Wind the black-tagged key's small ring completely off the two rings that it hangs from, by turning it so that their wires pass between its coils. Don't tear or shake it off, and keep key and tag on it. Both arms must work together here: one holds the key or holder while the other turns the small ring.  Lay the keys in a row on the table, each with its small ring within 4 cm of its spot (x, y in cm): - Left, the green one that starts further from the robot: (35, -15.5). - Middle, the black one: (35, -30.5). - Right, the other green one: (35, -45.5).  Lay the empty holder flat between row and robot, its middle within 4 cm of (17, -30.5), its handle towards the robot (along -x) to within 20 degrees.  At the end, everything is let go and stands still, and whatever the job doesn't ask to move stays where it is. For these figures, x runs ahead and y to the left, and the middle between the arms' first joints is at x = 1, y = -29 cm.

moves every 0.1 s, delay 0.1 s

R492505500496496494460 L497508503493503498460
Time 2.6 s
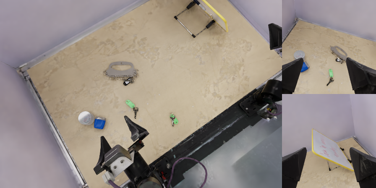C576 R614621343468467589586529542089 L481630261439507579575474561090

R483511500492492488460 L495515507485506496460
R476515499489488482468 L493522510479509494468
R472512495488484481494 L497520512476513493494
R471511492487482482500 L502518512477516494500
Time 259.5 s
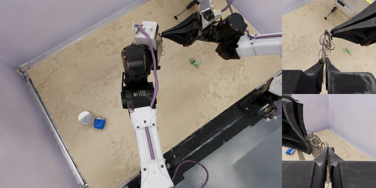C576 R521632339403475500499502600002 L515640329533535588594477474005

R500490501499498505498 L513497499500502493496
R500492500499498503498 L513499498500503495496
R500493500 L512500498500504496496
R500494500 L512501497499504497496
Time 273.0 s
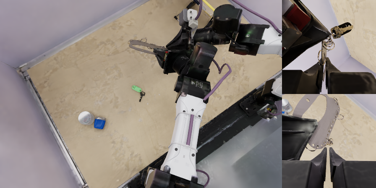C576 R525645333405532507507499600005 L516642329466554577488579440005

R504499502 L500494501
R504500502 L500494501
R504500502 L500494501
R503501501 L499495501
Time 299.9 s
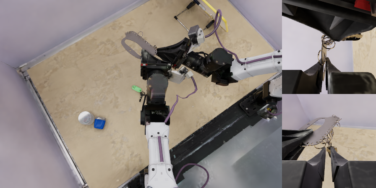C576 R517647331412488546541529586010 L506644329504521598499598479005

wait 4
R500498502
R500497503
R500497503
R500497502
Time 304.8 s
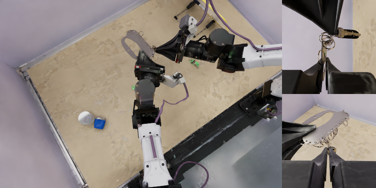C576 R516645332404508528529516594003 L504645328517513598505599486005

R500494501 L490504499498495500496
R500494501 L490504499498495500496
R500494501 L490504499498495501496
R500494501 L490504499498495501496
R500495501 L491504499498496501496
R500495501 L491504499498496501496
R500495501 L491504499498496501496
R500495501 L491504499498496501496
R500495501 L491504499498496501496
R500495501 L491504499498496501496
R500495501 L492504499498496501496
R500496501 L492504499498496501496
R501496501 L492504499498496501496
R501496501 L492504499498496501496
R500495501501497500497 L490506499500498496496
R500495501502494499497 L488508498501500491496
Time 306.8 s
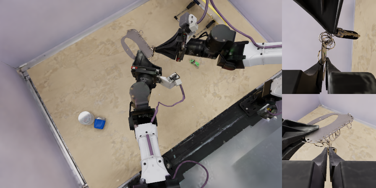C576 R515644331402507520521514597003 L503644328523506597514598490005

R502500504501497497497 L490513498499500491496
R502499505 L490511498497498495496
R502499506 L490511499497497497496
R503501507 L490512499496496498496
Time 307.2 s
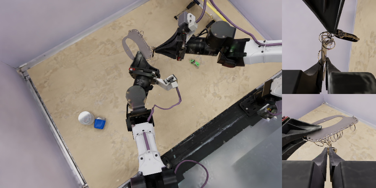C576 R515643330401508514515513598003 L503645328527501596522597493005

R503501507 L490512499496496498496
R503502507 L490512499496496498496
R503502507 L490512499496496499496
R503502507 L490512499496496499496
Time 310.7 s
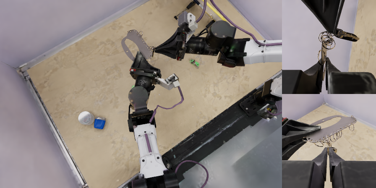C576 R515643330401508514515512598003 L503644327522502597521598494005

R502497507499507498497 L488509490494482508496
R502499506499508498497 L488511490494480509496
R503499507499510498497 L488511490494479510496
R503500508499511498497 L487512490494478512496
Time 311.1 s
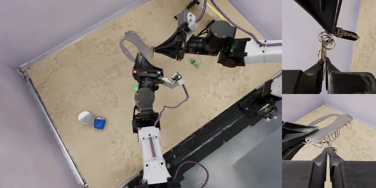C576 R515642330402508516517512598003 L503643326512502599516599496005

R502499507499511499497 L486512489494477513496
R502499507499509499497 L486511490494481510496
R502497506499508500497 L485511491495485507496
R502497506500507500497 L486511492495488505496
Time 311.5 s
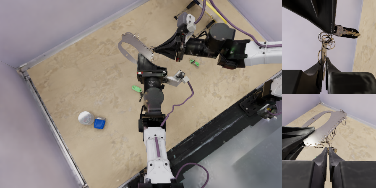C576 R515643330403510520521512597003 L503644325501503600509600497005

R503497507499507500497 L486511492495489504496
R503497507499506500497 L486511493495489504496
R503497507499506500497 L487511493495490504496
R503497507499506500497 L487511493495490503496
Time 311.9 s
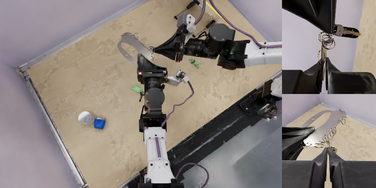C576 R515643330403510521522512597003 L503644325500503600508600497005

R503496507499506500497 L487511493495490503496
R503497507499506500497 L487511493495490503496
R503497507499506500497 L487511493495490503496
R503497507499506500497 L487511493495490503496
R503496507499506500497 L487511493495490503496
R503497507500506500497 L487511493495490503496
R502498506500505500497 L489509494496492502496
R502498504500503500497 L491508496496494502496
R502498504500503500497 L492507496497494502496
R501499502500502500497 L494505497497496502496
R501500500500501500497 L496504499498498501496
L497503499
L497503499
L497503499
L496503499
L497503499
L497503499
L497503499
L497503499
L497503499
L497503499
L497503499
L497503499
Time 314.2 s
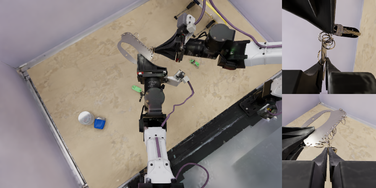C576 R515643330403510521522512597003 L503644325499503600507600497005

L497503499
L497503499
R500500500500500500506 L497503499
L497503499
L497503499
L497503499
L497503499
L497503499
L497503499
L498503499
L498503499
L498503499
L498503499
L498503499
L498503499
L498503499
L498503499
L498503499
L498503499
L498503499
R500501501 L496503499
R501501502 L495504499498497501496
R501500503500501500500 L493505498498497501496
R501500503 L492505498498496501496
R501500504500502500500 L491506497497495501496
R501500505 L489507497497494500496
R501499505500503500500 L488507497497493500496
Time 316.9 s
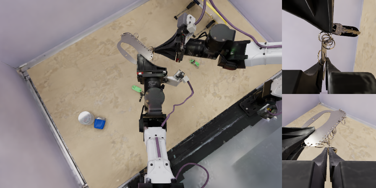C576 R515642330403510521522512597003 L502644325498504600506600496005

R501499506501504500500 L487507496497493500496
R502499507501504500500 L486507496497492500496
R502499508501504500500 L485507496497492501496
R502499508501504500500 L486507496497492501496
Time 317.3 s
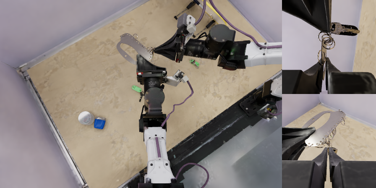C576 R515642330403510521522512597003 L502645325497505600506600495005

R502499508501504500500 L486505496498492501496
R502499508501504500500 L487504496498493500496
R503500509501504500500 L488502496499493500496
R503501509501504499500 L489502497499494500496
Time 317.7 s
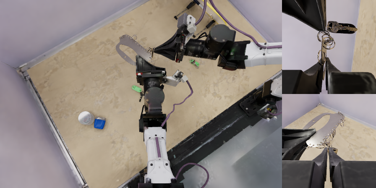C576 R514642329403509521522512597003 L501646324496507600506600493005

R503501508500504499500 L489500497500494500496
R500500500500500500506 L500500500500500500496
R500500500500500500500 L500500500500500500496
R498505498 L507498503501504500496
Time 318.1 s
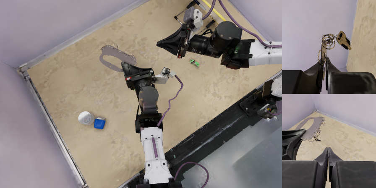C576 R516636333404504527528511595000 L487650320472513595507599488005

R498506497 L512497505502507500496
R498508496499497498500 L521494509503511499496
R497511495499497497500 L527492512504514499496
R497512495499497497500 L528491514504516499496
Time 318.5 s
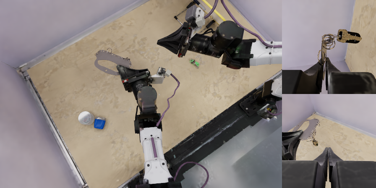C576 R517635334404502529529511595000 L483651318464516592507599486005

R497513494499496496500 L529490514505516499496
R497512494499496496500 L529490514505516499496
R497512494499497496500 L526490513505515499496
R497512495499497496500 L523490512505513499496
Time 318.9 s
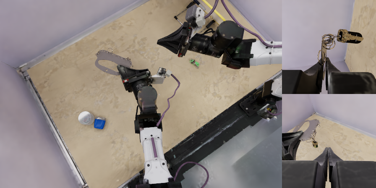C576 R517635334404502529529511595000 L484651318466516593507599486005

R497512496499498497500 L518492509504511499496
R497511497499498497500 L513494507503508499496
R498510498499499497500 L509496505502506500496
R498509499 L505498503501503500496
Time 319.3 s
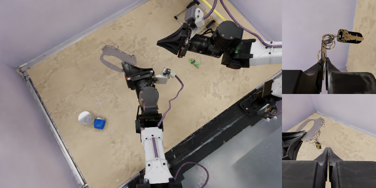C576 R516636333404503527528511596000 L488650320474513596507599489005

R499505499 L502499501
hold
hold
R500498501
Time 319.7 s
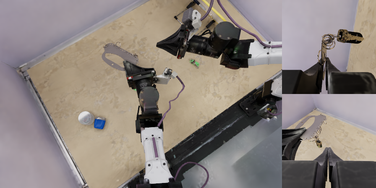C576 R516638333404506527528511596000 L489649321477512597507599490005

R500498501
R500498501
R500498501
R500498501
R500498501
hold
R498496500500498505514 L499493499498497497496
R497493501500495508510 L499485499497494494496
R496491501500493512508 L498477498496491491496
R496491501499492513500 L496468496497489489496
R497492500499492514500 L494468493497488488496
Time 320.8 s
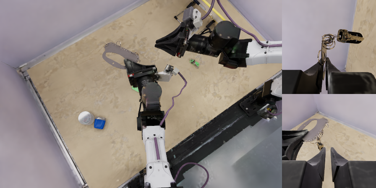C576 R515636333403500524524511597010 L490646322474515595510599487005

R496491497498491515500 L492475492495487487496
R497489496498490516500 L493481491493487487496
R497488496498490516500 L493483490492487487496
R497486496498491516500 L494482489493487487496
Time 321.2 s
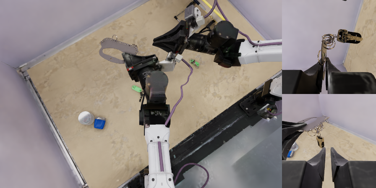C576 R513635334402489517516513598010 L489635323466519592521597487005

R497484494498492516500 L494481488493487487496
R496482492498493516500 L494481488493487487496
R495480491499495516500 L494483488492487487496
R494476490499496516500 L494487489491486487496
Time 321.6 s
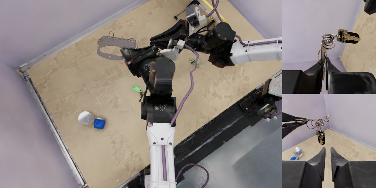C576 R510633333403477512508515598010 L489625322460525588532594488005

R492472488499497516500 L494492490490486487496
R490467487499498517500 L495494489489486488496
R488463484499498518500 L495492487490487488496
R488464485498500518500 L495490486490487488496
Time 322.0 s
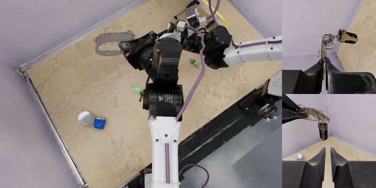C576 R508629331406466509504515599010 L488617322454533583543590488005

R489467488498501518500 L495489485490486488496
R492472491497501515500 L495497486491489491496
R495476494497501513500 L496507486492492494496
R498478496497501510500 L497516486492495497496
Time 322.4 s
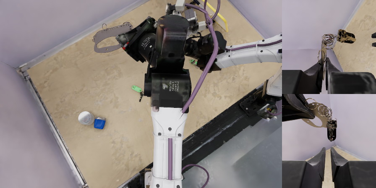C576 R503623328411456508501514599010 L487609322451538578552585491005

R498479496497501510500 L497513489494496498496
R497482494497500509500 L497509491496496499496
R497486495497500507500 L497507492497496499496
R498491496497499505500 L497505494497497499496
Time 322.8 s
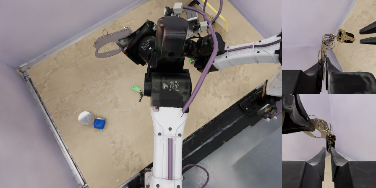C576 R502619327415449509501514599010 L487612320450544575554583488005

R499492498497500504500 L498504496
R500492498497500503500 L499501498
R500493498497499503500
R500494497497499503500 L499498501
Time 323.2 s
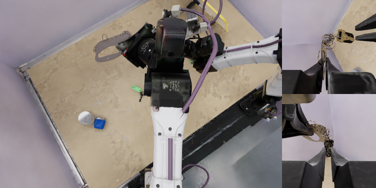C576 R502618327415447509502515599010 L487614318449546573555582486005

R500494497497499503500 L499497502
R500496498 L500497501
L500497501
L500497501
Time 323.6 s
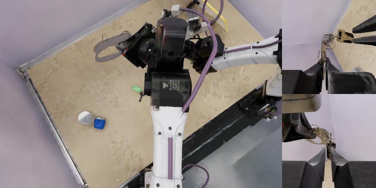C576 R502617326417445510500517599010 L487614318449546572555582486005

L499498501
L500498501
hold
hold
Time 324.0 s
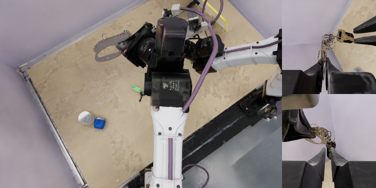C576 R502617326417445510500518598010 L487613318449546572555582487005

R498503501501501497500 L500504501501500498496
R496506501502502494500 L499508500501500496496
R494509501503503492500 L500512501500500493496
R493511501504504490500 L500516501500501491496
R493510500504505489500 L500519500500501490496
R494508499505505489500 L499522499499501490496
